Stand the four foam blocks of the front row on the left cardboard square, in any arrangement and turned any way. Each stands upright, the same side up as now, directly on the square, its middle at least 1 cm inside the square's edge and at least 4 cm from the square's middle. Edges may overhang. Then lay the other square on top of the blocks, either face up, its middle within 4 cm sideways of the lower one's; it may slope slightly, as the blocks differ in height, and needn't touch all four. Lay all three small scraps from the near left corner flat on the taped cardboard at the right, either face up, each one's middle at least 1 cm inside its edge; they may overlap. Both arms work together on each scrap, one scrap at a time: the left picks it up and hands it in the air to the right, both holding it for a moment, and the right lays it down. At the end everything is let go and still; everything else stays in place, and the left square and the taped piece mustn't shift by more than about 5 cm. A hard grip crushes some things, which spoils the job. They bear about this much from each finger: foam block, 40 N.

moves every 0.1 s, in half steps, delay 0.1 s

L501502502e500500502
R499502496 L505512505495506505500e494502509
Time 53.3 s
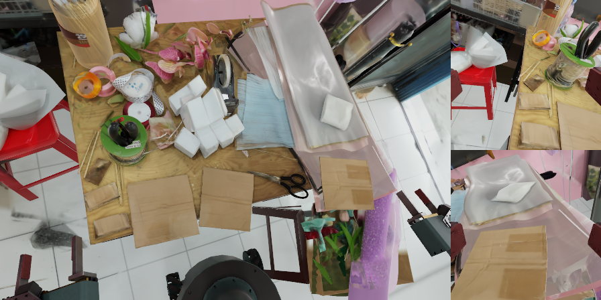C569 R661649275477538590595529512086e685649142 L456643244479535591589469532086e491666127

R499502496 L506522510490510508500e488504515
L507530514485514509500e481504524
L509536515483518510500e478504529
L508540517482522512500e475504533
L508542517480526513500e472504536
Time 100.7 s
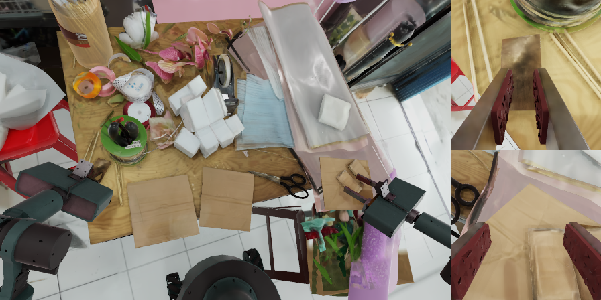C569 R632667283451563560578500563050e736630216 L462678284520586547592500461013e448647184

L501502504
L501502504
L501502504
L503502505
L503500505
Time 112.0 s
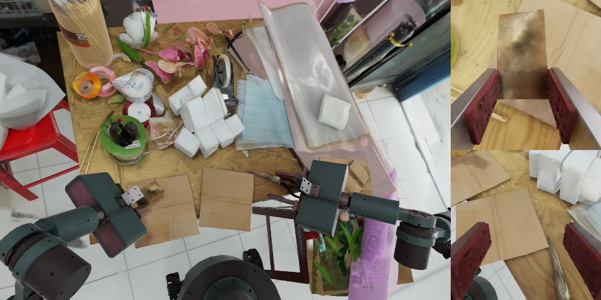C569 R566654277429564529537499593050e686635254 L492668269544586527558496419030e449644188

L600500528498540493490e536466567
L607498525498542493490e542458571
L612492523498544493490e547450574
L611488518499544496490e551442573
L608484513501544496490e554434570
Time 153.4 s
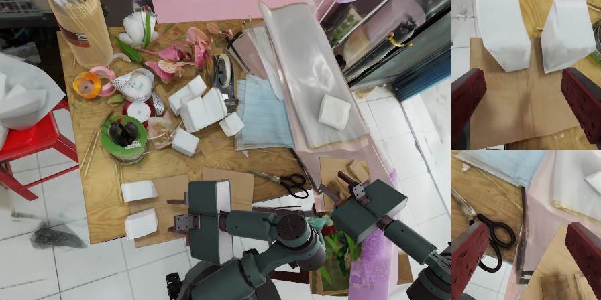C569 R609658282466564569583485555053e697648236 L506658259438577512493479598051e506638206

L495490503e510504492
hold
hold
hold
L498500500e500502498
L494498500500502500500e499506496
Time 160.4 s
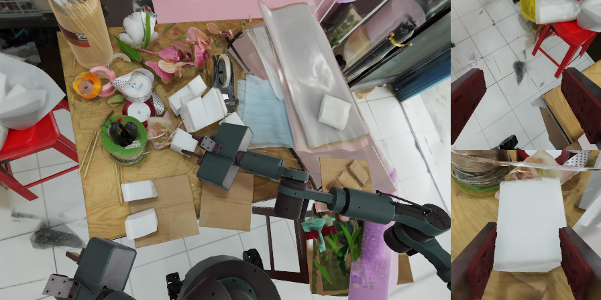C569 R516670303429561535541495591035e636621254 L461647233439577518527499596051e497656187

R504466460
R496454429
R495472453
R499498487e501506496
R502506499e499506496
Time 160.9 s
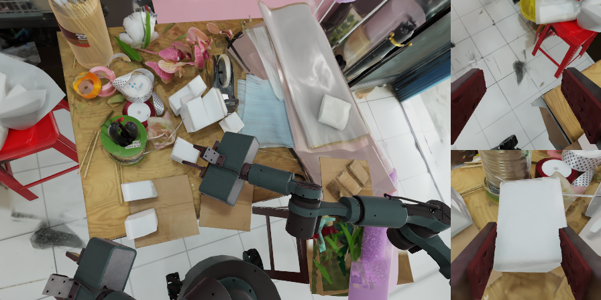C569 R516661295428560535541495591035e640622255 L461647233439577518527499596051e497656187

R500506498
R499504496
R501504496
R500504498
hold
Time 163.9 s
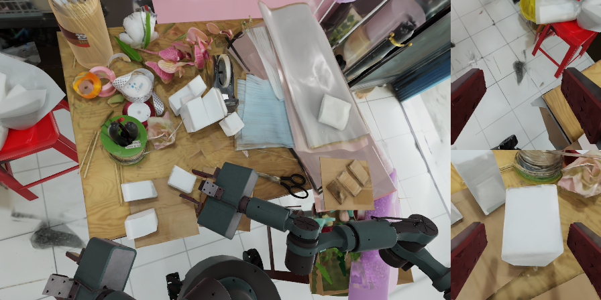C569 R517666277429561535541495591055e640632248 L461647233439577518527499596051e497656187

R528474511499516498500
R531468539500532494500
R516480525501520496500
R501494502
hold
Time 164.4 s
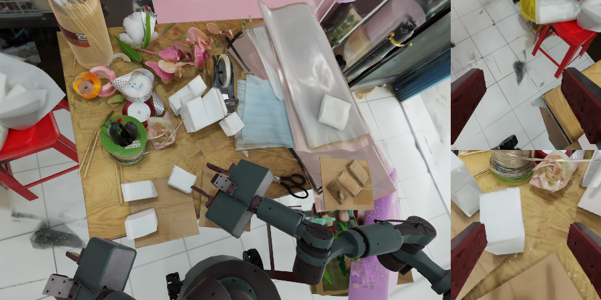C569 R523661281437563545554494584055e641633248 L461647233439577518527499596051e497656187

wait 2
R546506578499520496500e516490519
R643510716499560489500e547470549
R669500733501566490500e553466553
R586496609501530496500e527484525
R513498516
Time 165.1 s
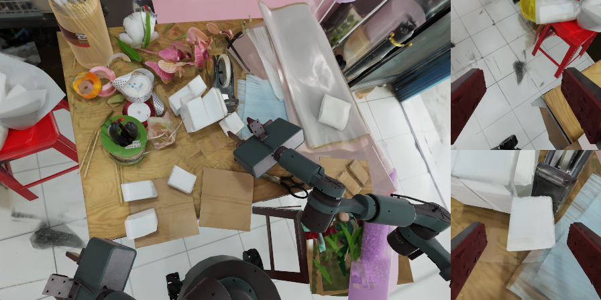C569 R549661317459566563579491561055e648629254 L461647233439577518527499596051e497656187

hold
hold
hold
R497508495
R494514492
R494518499
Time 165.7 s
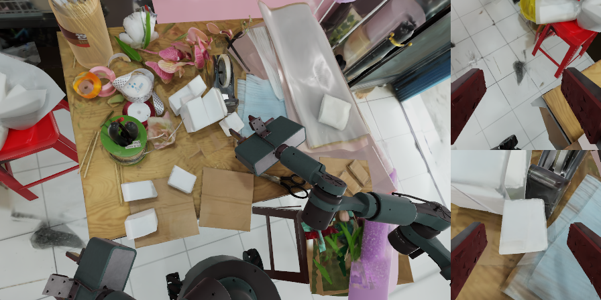C569 R548662317459566563579491561055e648629255 L461647233439577518527499596051e497656187

R496520507e490516483
R496520509e488518481
R494520509
R494518509
R496518509
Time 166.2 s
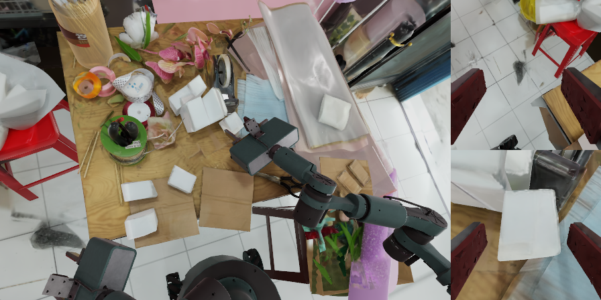C569 R547667318459566563579491561055e646632252 L461647233439577518527499596051e497656187

R496520509
R496520509
R497510505500500500474e491510487
R500502500500500500474e493512486
R499500498500500500488
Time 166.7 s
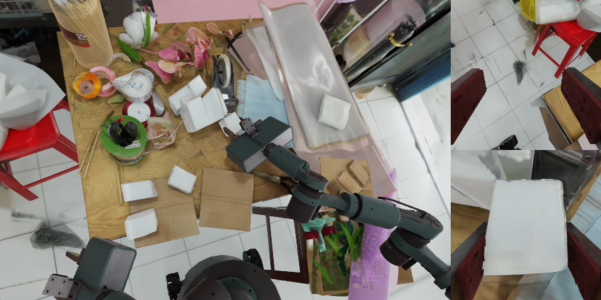C569 R546671320459566563579491561040e644633250 L461647233439577518527499596051e497656187

R500500500500500500491
R500500500500500500492
R500500500500500500492
R505488497
R512478493
R512464462500492500490
R509454432500484500490e531524493
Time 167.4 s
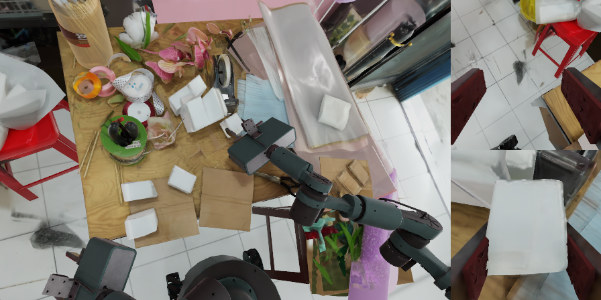C569 R547667317458566562578491562038e645634249 L461647233439577518527499596051e497656187

R509452424500482500490e529524491
R509452424500482500490
R511452424500482500490
R509452424500482502490
R509452424500482500490
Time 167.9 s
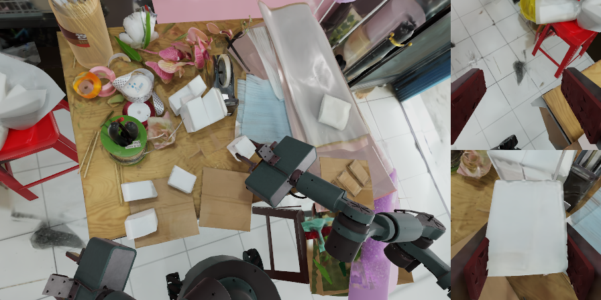C569 R549654296448566554566491575037e652638249 L461647233439577518527499596051e497656187

R509450424500480500490
R509450424500480500490
R511452424500482500490
R505474458500490500490
R502494492
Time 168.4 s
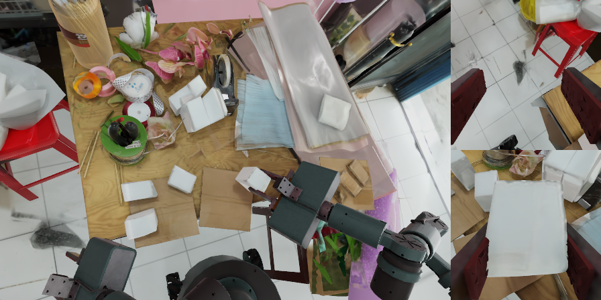C569 R551643276440567544552491585037e654638250 L461647233439577518527499596051e497656187

hold
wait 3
R474506489500496502490e487494501
R413524461498488501490e458476504
R362544434498482500490e424456505
R348550424500480500490e411446500
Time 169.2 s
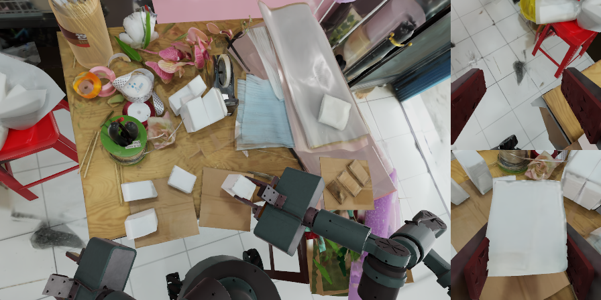C569 R539646271437567540547492588037e649635250 L461647233439577518527499596051e497656187

R372546436502484499490e421450494
R423530464502490499490e448466493
R472510487e482486497
R494502499
hold
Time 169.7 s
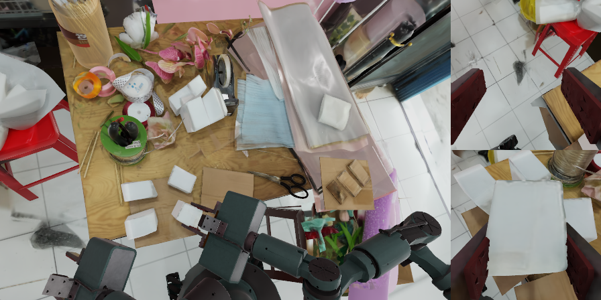C569 R516654259433567533537491592037e634625249 L461647233439577518527499596051e497656187

hold
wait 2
R500508500
R500516500
R500520500e502530478
R502520500e503536474
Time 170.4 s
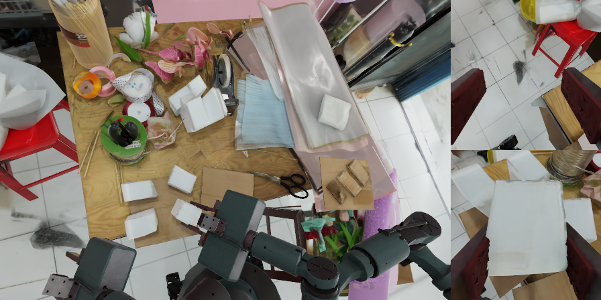C569 R516656260433567534538491592037e634626249 L461647233439577518527499596051e497656187

R500518498
R500518498
R500518500
R500518500e503520482
R500520500e503522482
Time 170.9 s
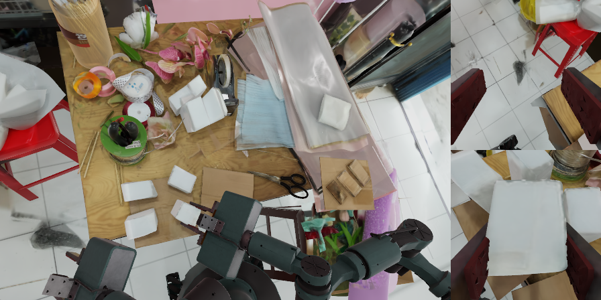C569 R516661260433567534538491592037e635631245 L461647233439577518527499596051e497656187

R500520500
R500518500
R500518500
R500518500
R500520500
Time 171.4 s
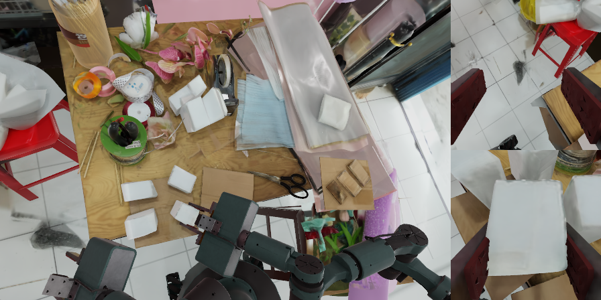C569 R516665259433566534538491592037e636635242 L461647233439577518527499596051e497656187

R500520500
R500518500
R500510500502500500520
R502502500502500500520
R502500500500500500509
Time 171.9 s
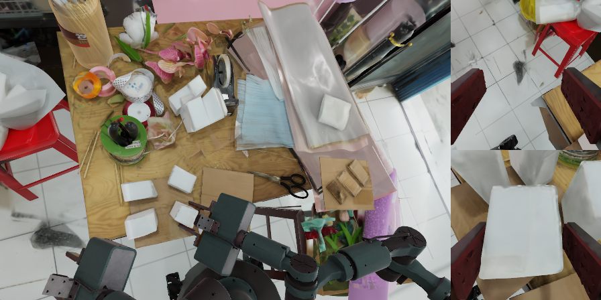C569 R516669260433566534538490592051e636637241 L461647233439577518527499596051e497656187

hold
R512488493
R526474486
R531470485
R531470485
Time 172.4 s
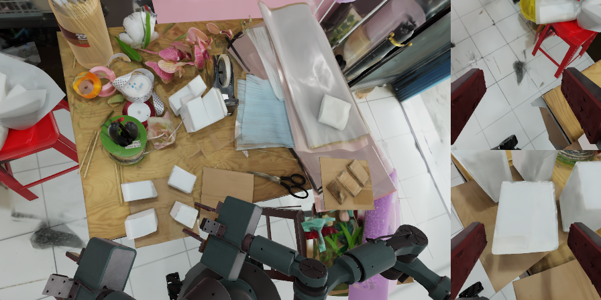C569 R520666257433566534537490592056e639637242 L461647233439577518527499596051e497656187

R552460489515498498500
R574450494530494495500
R582450496534492494468
R580448494535492492468
R580450494535492492482
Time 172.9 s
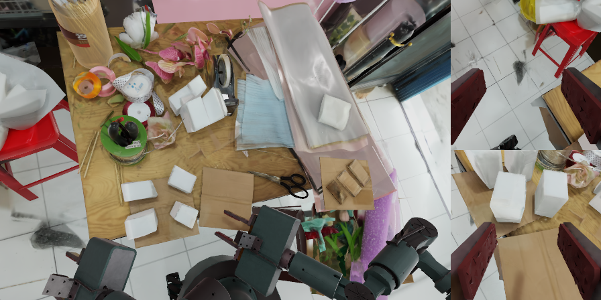C569 R537654254434560544533470590035e648638247 L461647233439577518527499596051e497656187

R580448496534492494495
R546472499517496496500
R510496501
hold
hold
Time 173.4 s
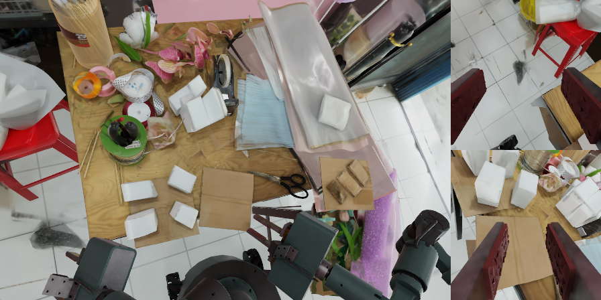C569 R550646254434554552528453584025e655637251 L461647233439577518527499596051e497656187

hold
R500504500502500499500e498500500
R500516498507502496500e496498499
R500532498513502491500e490496499
R503544497518502488500e487494501
R507554498524502486500e485492502
R511560499531500483500e481492501
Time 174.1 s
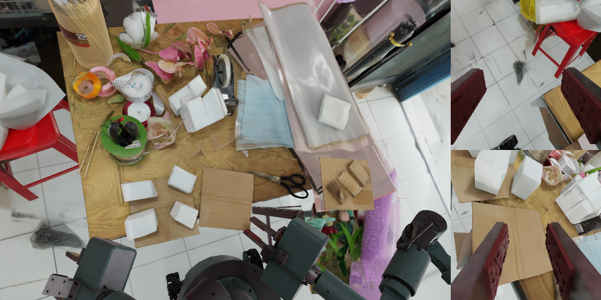C569 R550655253439552559525441577025e653636251 L461647233439577518527499596051e497656187

R513560497536498482500e477492500
R516560496539496483500e476492498
R517554496543494486500e476492498
R521548497544492489500e476492498
R522544493544488491500e478494498
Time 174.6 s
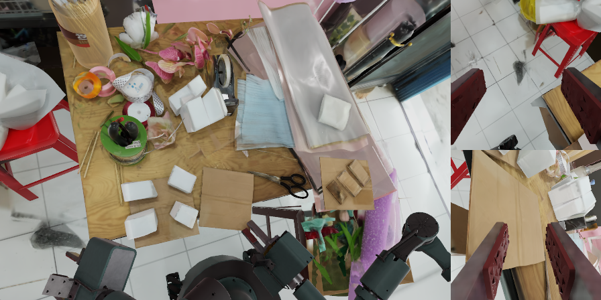C569 R555670253444536574512415551025e647634251 L461647233439577518527499596051e497656187

R521538491543484493500e480496497
R521532489543480494500e482496497
R522528485538480495500e484496498
R522522485534480496500e485498496
R520520487528480497500e488498497
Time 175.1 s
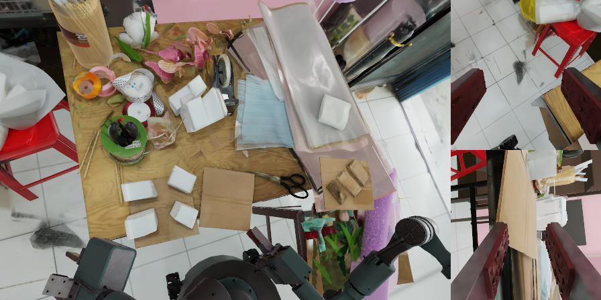C569 R561679250433510573502401515025e642633250 L461647233439577518527499596051e497656187

R518518488521482499500e492500498
R513512489516486500500e494500499
R508506494511492499500e496500499
Re498500500
hold
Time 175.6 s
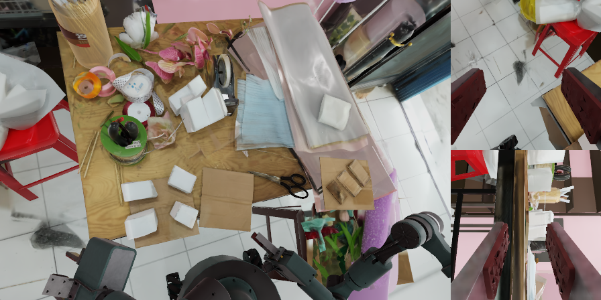C569 R564683247424500565500400500025e640632249 L461647233439577518527499596051e497656187

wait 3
R495498505
R490498508498502501500
R489500510
R489500510e518506503
R485500511e520508503
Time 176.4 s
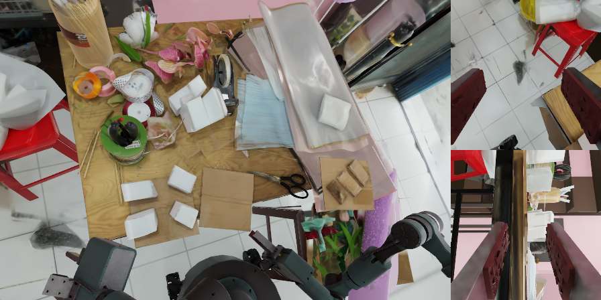C569 R562682249424499565501400500025e640632250 L461647233439577518527499596051e497656187

R483500516
R481500516
R479500517
R481500518e514506502
R481500516e518508501
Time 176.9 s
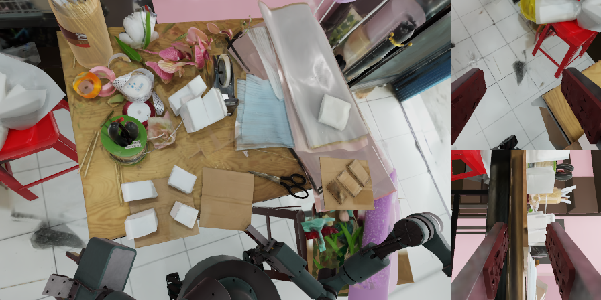C569 R557682253424499565501400500025e641632250 L461647233439577518527499596051e497656187

R491502510500500500475
R498502501500500498475
R500500500500500500491
Re521514499
Re525516498
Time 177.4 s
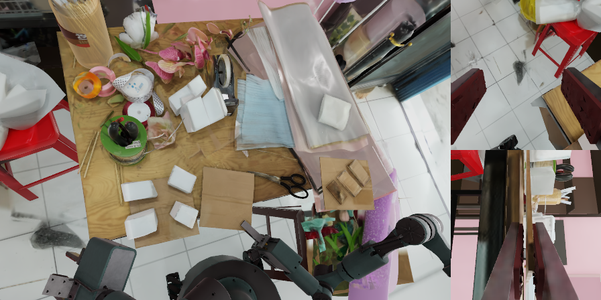C569 R555681255424499565501400500004e643632251 L461647233439577518527499596051e497656187

hold
R502488500
R500474500
R500444500
R500414502e540480531
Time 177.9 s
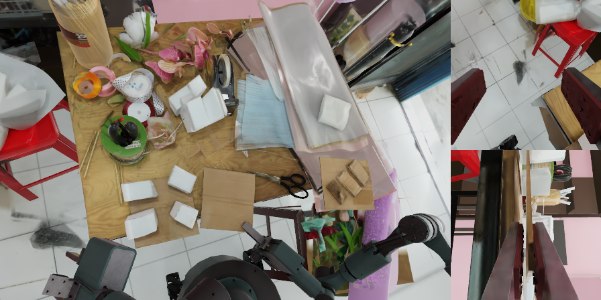C569 R555678254424500565500400501004e646632252 L461647233439577518527499596051e497656187

R500404502e548484529
R501404502
R500442502
R499484504e516506500
R501496504e517512498
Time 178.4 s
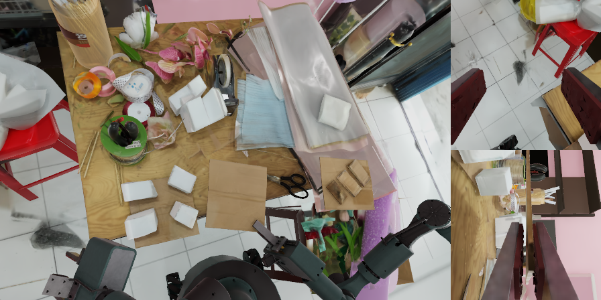C569 R555658254424500565501400500004e651626259 L461647233439577518527499596051e497656187

R501498502
R500494502
R500494502
hold
hold
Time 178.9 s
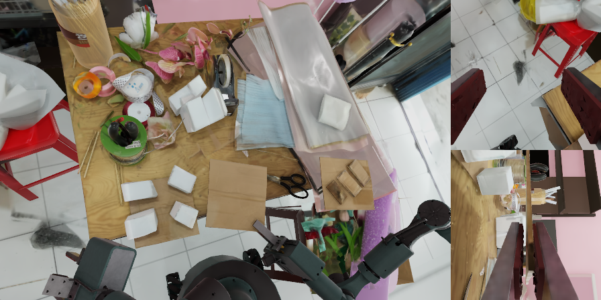C569 R555658254424500565501400500004e652627258 L461647233439577518527499596051e497656187

hold
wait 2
R486500497500498500496e497504497
R452500486502492499496e485512486
R415498476504488499496e473520475
R388494471504486499496e462528463
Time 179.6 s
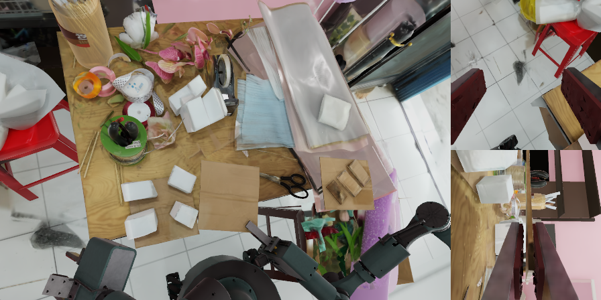C569 R548658253422499562500400498004e651629256 L461647233439577518527499596051e497656187

R377492471505484497496e460530457
R382492476503486497496e460528455
R399494484501490496496e464524456
R424496491499492496496e472520464
R455498497e485512478
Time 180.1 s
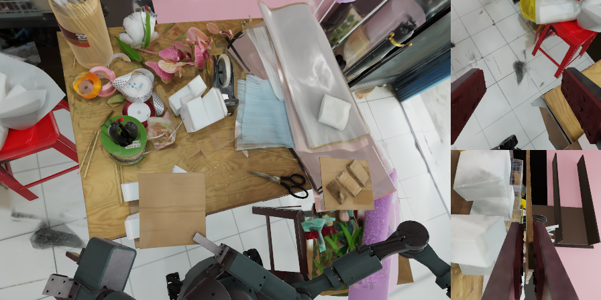C569 R518657247415500552496400495004e641636246 L461647233439577518527499596051e497656187

R484500498e494504492
hold
hold
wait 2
R500504500
R500510500
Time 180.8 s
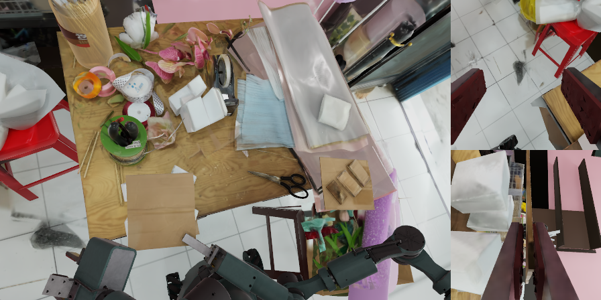C569 R514657247414501551496400495004e639637243 L461647233439577518527499596051e497656187

R500514500e492486508
R500514500e489482512
R500510502
R500512500
R500512500500498500496
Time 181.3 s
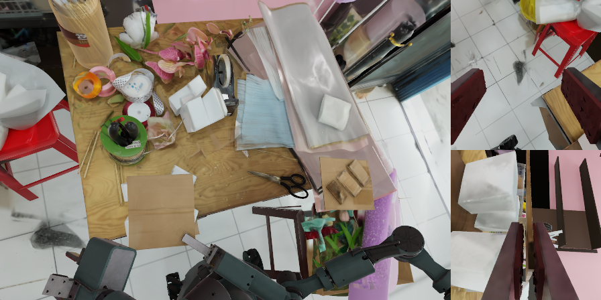C569 R514660247414501552496400496004e637635244 L461647233439577518527499596051e497656187

R500512500
R500508500500500498514
R500502500500500498513
R500500500500500500505
Re493490504
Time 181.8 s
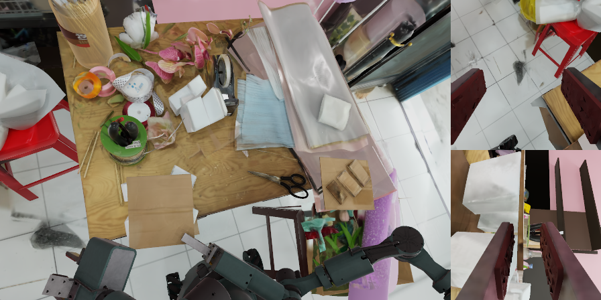C569 R514662247414501551496400495017e637635244 L461647233439577518527499596051e497656187

R509500496e498492508
R515498489
R518500488
R519502490
R519502490
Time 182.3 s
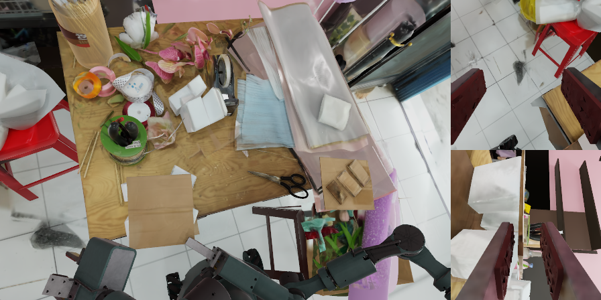C569 R517661245414501551496400495017e638635245 L461647233439577518527499596051e497656187

R519500490
R519500490e502492509
R517502492e498490510
R510502494
R509484496
